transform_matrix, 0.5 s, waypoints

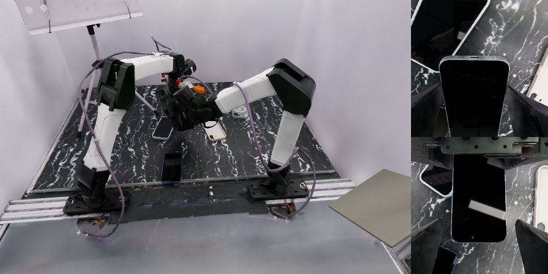R 272 4 123, 80 29 -52, 33 -94 -1, 84. L 355 34 97, 26 11 -96, 34 -94 -1, 71. Camera -503 -10 719, 75 -6 -66, -9 -100 0
right matrix: 0.498 0.329 0.803 0.272 0.164 -0.944 0.285 0.004 0.852 -0.011 -0.524 0.123; gripper: 0.084
left matrix: 0.903 0.342 0.262 0.355 0.324 -0.940 0.108 0.034 0.283 -0.013 -0.959 0.097; gripper: 0.071

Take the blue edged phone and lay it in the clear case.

right matrix: 0.504 0.340 0.794 0.278 0.162 -0.940 0.300 0.007 0.848 -0.022 -0.529 0.104; gripper: 0.085
left gripper: 0.055
